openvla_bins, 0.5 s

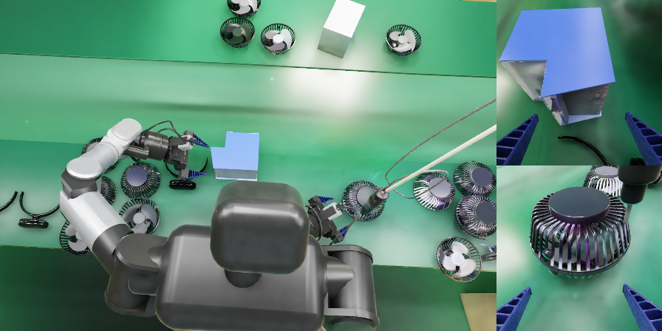R 316 162 1241, 78 -25 57, 48 83 -29, 103. L -149 -19 1253, 84 22 50, -5 94 -33, 103. Camera 1271, 0 -34 -94

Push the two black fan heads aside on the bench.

154 116 142 138 150 127 255 160 137 148 128 128 128 255
